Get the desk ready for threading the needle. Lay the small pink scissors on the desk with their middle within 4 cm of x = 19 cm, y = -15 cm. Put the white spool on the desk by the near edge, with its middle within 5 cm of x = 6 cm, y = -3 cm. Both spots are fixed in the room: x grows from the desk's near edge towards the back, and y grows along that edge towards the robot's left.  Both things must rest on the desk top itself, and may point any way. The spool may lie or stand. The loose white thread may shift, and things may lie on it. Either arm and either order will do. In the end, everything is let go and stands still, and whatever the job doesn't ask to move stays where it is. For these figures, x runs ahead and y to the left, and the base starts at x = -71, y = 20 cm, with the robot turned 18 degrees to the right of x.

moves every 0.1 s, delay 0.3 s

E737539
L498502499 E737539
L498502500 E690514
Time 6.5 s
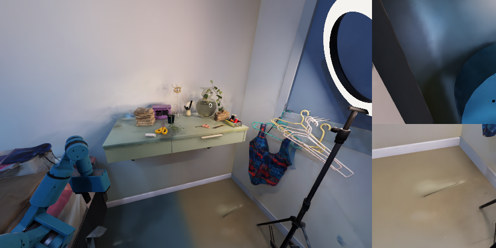C521 R604673334501539592600497500072e606652189 L397640355503600500600497500072e373623315 E514524

E620501
E548500
E509500
hold
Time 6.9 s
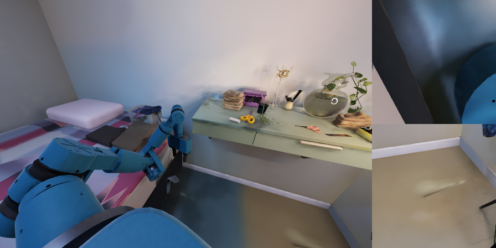C529 R641671244559539571578497437072e552650129 L492638390503600498578497438072e449621373 E540529

hold
L499496503501502499500e498496504
L497484511503506498500e492486514
L493469520505512497500e483471526
L487456525507517497500e474457535
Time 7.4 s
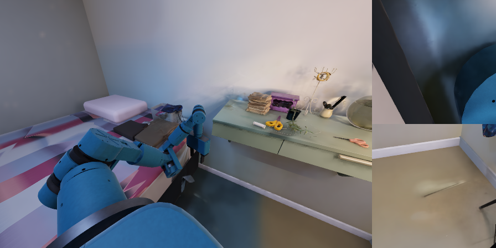C529 R642669222568539561568497426072e537649122 L516636389503600498567497426072e469616381 E547529

L479446527508519497500e465446538
L472440525509520497500e457439536
L465438519509520498500e450434531
L460441511507520500500e445434523
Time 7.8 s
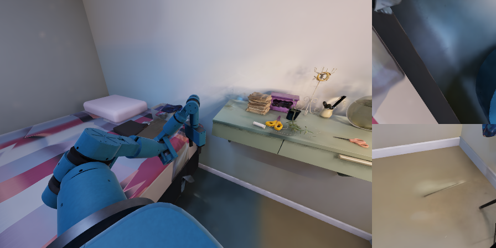C529 R642669222568539561568497426072e537649122 L511619399508600505546501411072e459601392 E547529

L457447505506518500500e444438514
L458454499505515500500e446447506
L462464495503512501500e453456500
L470475494502508501500e464468497
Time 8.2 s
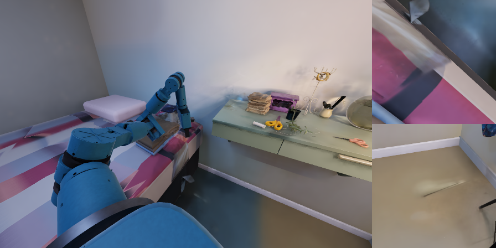C529 R642669222568539561568497426072e537649122 L495594403513598512516510402072e438576403 E547529

L482485496501504500500e478482497
L494494499e492494499
hold
hold
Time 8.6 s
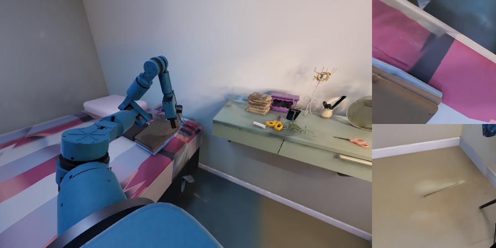C529 R642669222568539561568497426072e537649122 L482582401514598513502513401072e422561403 E547529

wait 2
L496502500499500500500e495502499
L485507501496500500500e483505497
L470511501493499501500e467507493
L458512500491499501500e453505487
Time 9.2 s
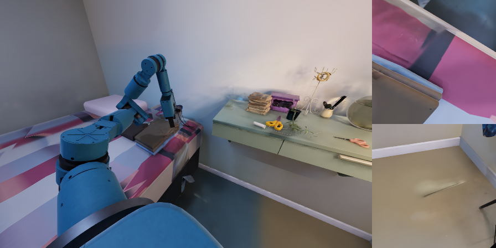C529 R642669222569539561568497426072e536649122 L481582401514598513502513401072e418561402 E547529

L449509498491499500500e443501481
L444503495492499500500e439492474
L444494492494501501500e440480468
L449483489497503502500e446466464
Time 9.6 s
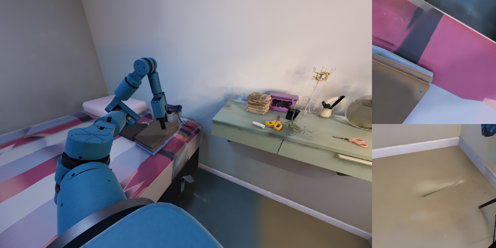C529 R642669222569539561568497426072e537649122 L464587401514599500501500400072e401560397 E547529

L458474485500504502500e457455462
L471467482502507503500e470447463
L484466481504510506500e485439466
L495465480505512506500e497441471
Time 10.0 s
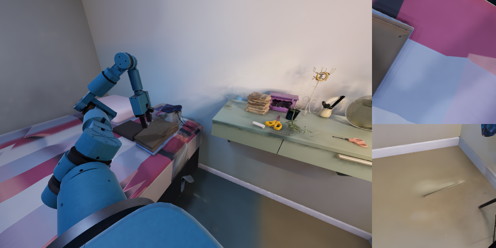C529 R642669222568539561568497426072e537649122 L443580395513599494496495400072e380548384 E547529

L506470480504513506500e508448477
L511476481503512506500e513456483
L511484486502510505500e513468489
L507491492501506503500e509482494
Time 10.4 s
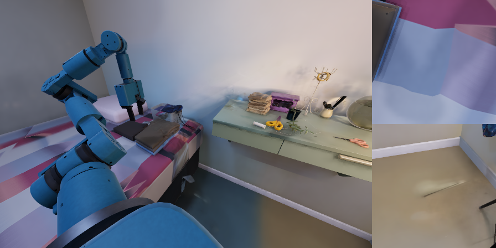C529 R642669222569539561568497426072e537649122 L440566386504600498477499403072e375527372 E547529

L503497497e503494498
hold
hold
hold
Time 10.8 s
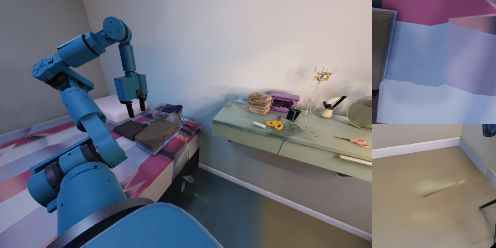C529 R642669222569539561568497426072e536649122 L443561382500600500468499405072e379516368 E547529

hold
B504498494
B508496488
B511494484
B514493481
B514493479
B515493479
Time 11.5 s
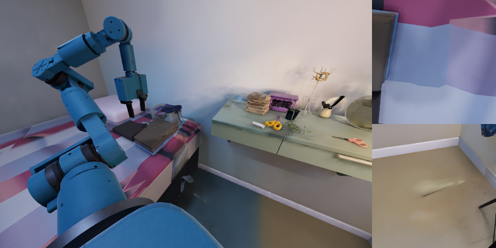C529 R642669221569539561567497426072e536649122 L445561383500600500467499406072e381516369 E547529

B515492479
B515492478
B514492478
B514492478
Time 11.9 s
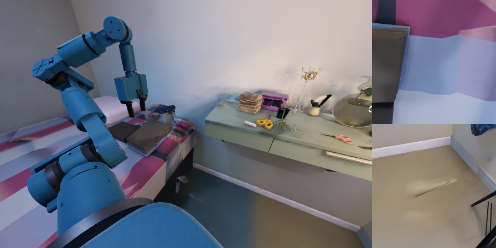C529 R642670223570539560566497425072e535649125 L447562387500600500466499406072e382517373 E547529

B514492479
B515492479
B515492479
B515492479
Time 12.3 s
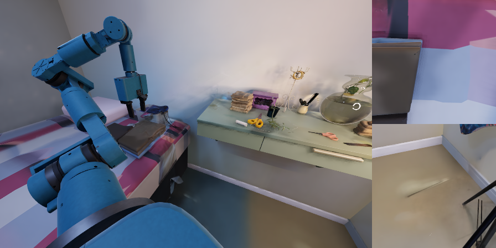C528 R645674222569539560566497425072e538653123 L449566385500600500466499406072e384521371 E547529

B515492478
B515492478
B515493478
B514493479
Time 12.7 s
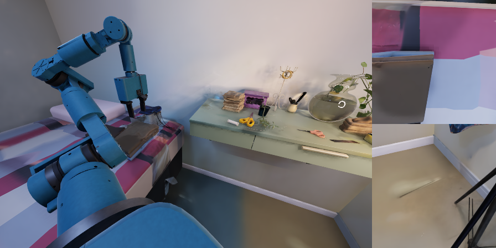C528 R643669226570539560566497425072e536649128 L447561390500600500466499406072e382516377 E547529

B514493479
B514492479
B515492479
B515492479
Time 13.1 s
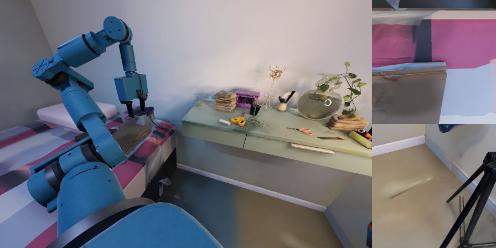C528 R643667223569539560566497425072e537647124 L447559386500600500466499406072e383514372 E547529

B515492478
B515492478
B515492478
B515493478
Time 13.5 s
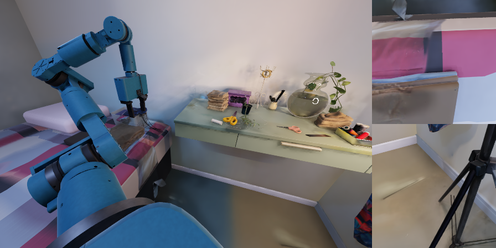C528 R643667220570539560566497425072e536647122 L448559384500600500466499406072e383514371 E547529

B515493479
B515493479
B514492479
B514492479
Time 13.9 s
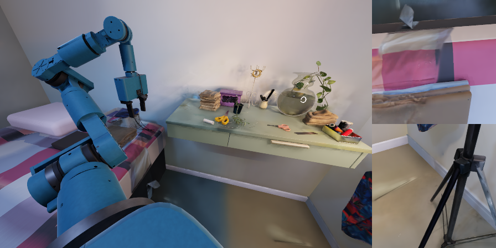C528 R642666222570539560566497425072e534645124 L446558386500600500466499406072e381513373 E547529

B514492479
B515493479
B515493479
B515493478
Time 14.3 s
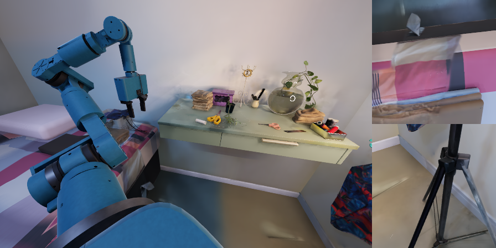C528 R644667223570539560566497425072e537647125 L449559387500600500466499406072e384514374 E547529

B515492478
B515492478
B515492478
B515492479
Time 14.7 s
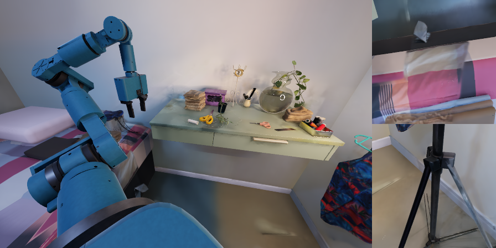C529 R643668223570539560566497425072e536647125 L448560387500600500466499406072e383515373 E547529

B515493479
B515493479
B515493479
B515493478
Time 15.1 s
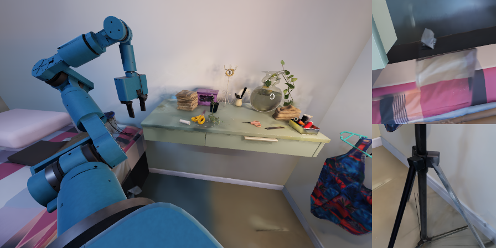C528 R643669224569539561567497426072e537648125 L446561386500600500466499406072e381516373 E547529

B515492478
B515492479
B515492479
B515493479
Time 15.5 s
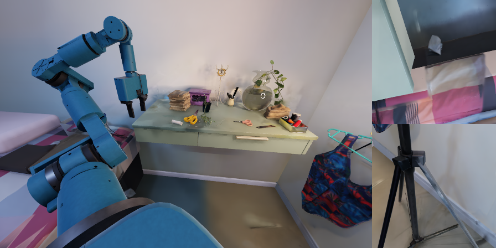C529 R643668217570539560566497425072e535648119 L448560381500600500465499406072e383515368 E547529

B515493479
B514493478
B515493478
B515493478
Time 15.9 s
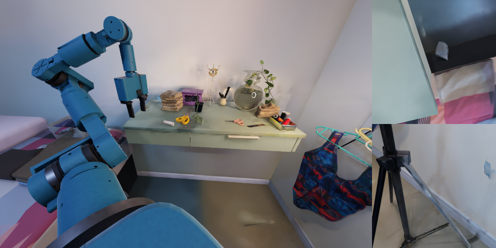C528 R640671225570539560566497425072e533650127 L445563389500600500466499406072e380518375 E547529

B515493478
B515493479
B515492479
B515492479
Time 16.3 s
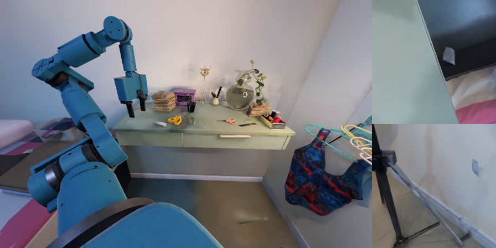C529 R641667223569539560566497425072e535647125 L445559387500600500466499406072e381514373 E547529

B515492479
B515493478
B515493478
B515493478
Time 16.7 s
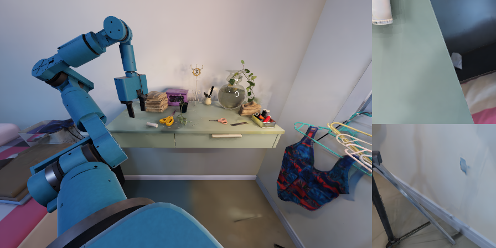C528 R644666224570539560566497425072e537646126 L449559388500600500465499406072e384514375 E547529

B515493479
B515493479
B515493479
B515493479
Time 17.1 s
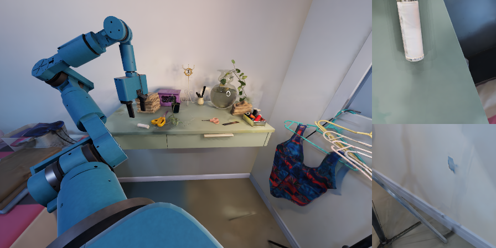C528 R643668220570539559565497424072e535647123 L449560386500600500465499406072e384515373 E547529

B511495484
B507497490
B504498494
hold
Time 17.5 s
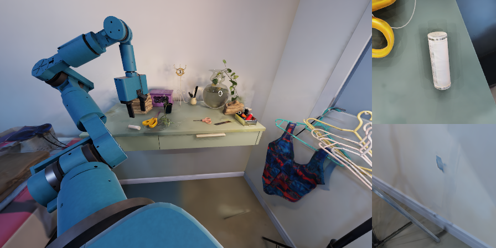C528 R647667223570539560566497425072e540646125 L451559386500600500466499406072e385514372 E547529

hold
hold
hold
hold
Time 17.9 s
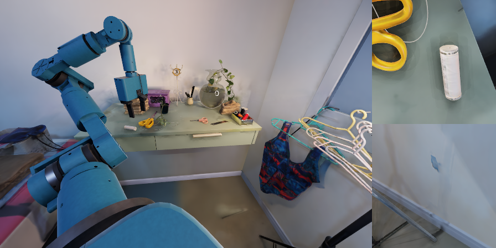C528 R640669226569539561567497426072e535648127 L442561387500600500467499406072e378514372 E547529

L500500499e500499499
L501502497498502502500e502491495
L503504494496504504500e506480489
L504505491495504505500e510471483
L503506489493503505500e513465478
L502508489492502505500e517461473
L500510490493500504500e522459469
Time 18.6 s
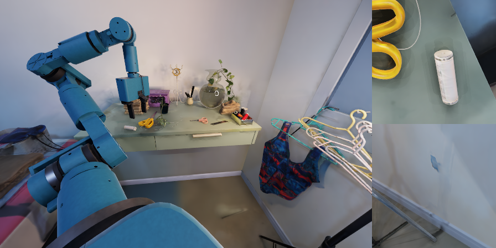C528 R640669226569539561567497426072e535648127 L444562385495600495462493408072e381507368 E547529

L498510492493498503500e526458466
L496510495494497502500e530460464
L493510498497494501500e533463462
L489508502500492499500e533468461
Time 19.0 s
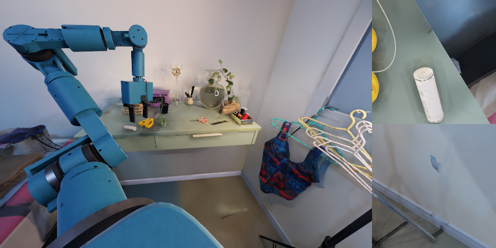C528 R640669226569539561567497426072e535648127 L445566380490598483461480410072e390491355 E547529

L486506505502492498500e533472462
L484503508504492498500e533477465
L482501510506491498500e531482467
L481499510508492499500e527486471
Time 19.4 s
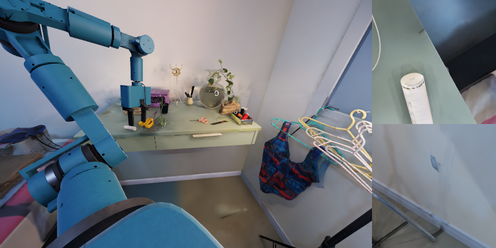C528 R640669226569539561567497426072e535648127 L441570381494598480468479407072e403477340 E547529

L483497509507493499500e522490476
L486497507505495499500e516494483
L491498503504497500500e509497490
L497499501e503499495
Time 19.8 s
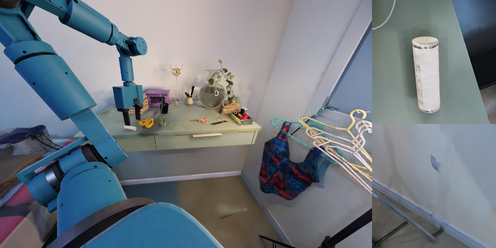C528 R640669226569539561567497426072e535648127 L434570385499599489478489403072e414470328 E547529

hold
hold
hold
hold
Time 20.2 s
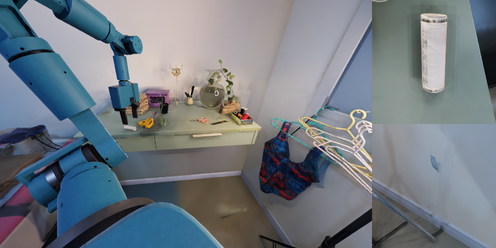C528 R640669226569539561567497426072e535648127 L432570387499600493481493402072e417469324 E547529

L498505500500500500462
L495511500500500500462
L495511499499500500475e484504506
L496511499499500500491e481505507
L497513500
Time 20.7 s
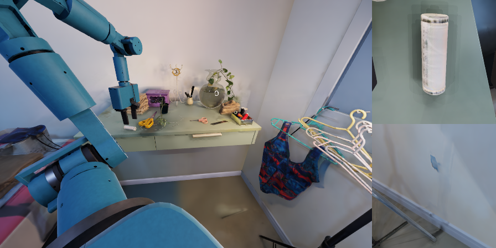C528 R640669226569539561567497426072e535648127 L431572387499600493481493402044e416469325 E547529

L496511500
L498511499
L499512499e492503505
L499512500e492503506
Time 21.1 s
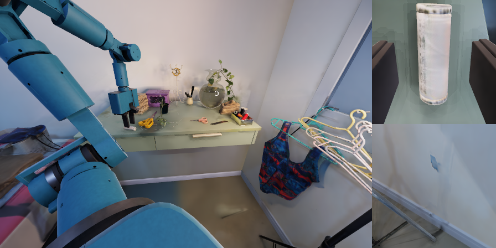C528 R640669226569539561567497426072e535648127 L430577387499600493481492402036e411470328 E547529

L501509500
L500504499500500500474
L500501500500500500474
L500500500500500500487
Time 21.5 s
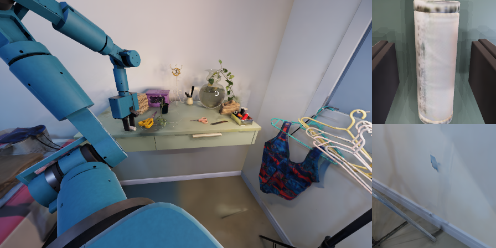C528 R640669226569539561567497426072e535648127 L429582387499600493481493402030e410471330 E547529

L500500500500500500493
L500500500500500500492
L500500500500500500492
L500494500
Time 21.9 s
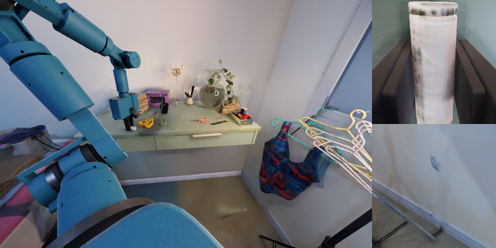C528 R640669226569539561567497426072e535648127 L429582386499600493481493402018e410471330 E547529

L500488500
L500487500
L500486501
L500486501
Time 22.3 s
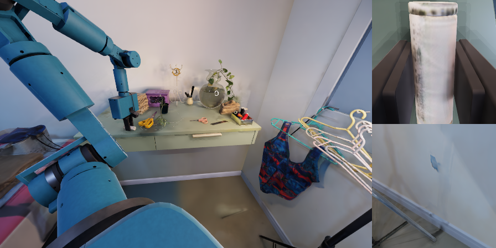C528 R640669226569539561567497426072e535648127 L429580386499600492481492402018e410471329 E547529

L501487500e491502496
L501488500e489503497
L500494501
hold
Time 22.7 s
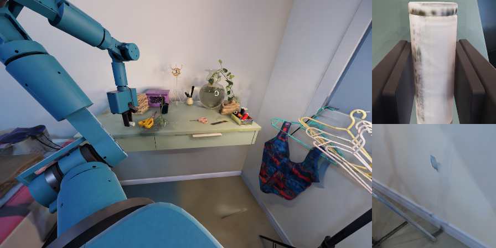C528 R640669226569539561567497426072e535648127 L429574386499600492481492402018e409471327 E547529

hold
hold
L505497500500497500490
L510493501501495500490
